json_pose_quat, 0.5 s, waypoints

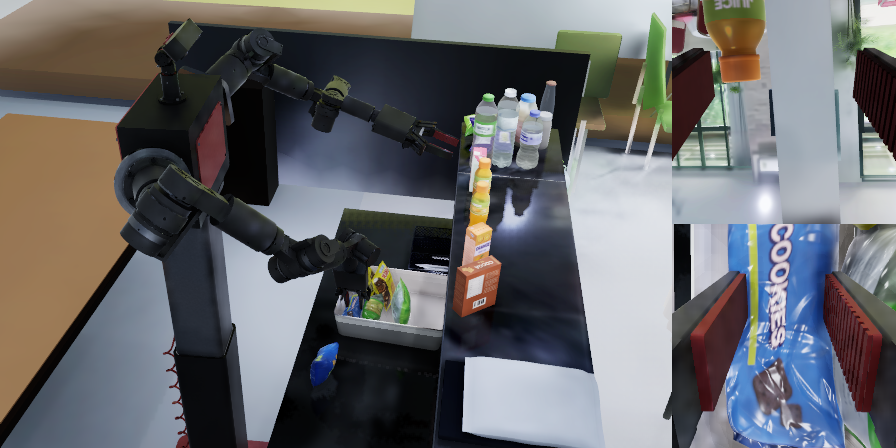R 370 128 65, 4 37 -93, 99 -13 -1, 36. L 620 198 572, 94 -23 -26, 26 96 7, 63. Camera 488 -1562 1513, -8 82 -56, 99 10 0
{"right": {"position": [0.370, 0.128, 0.065], "rotation": [0.128, -0.739, -0.646, -0.140], "gripper": 0.036}, "left": {"position": [0.620, 0.198, 0.572], "rotation": [0.604, 0.126, 0.785, -0.052], "gripper": 0.063}}

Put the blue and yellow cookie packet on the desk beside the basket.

{"right": {"position": [0.376, 0.128, 0.065], "rotation": [0.124, -0.739, -0.647, -0.142], "gripper": 0.038}, "left": {"rotation": [0.603, 0.127, 0.786, -0.052], "gripper": 0.064}}
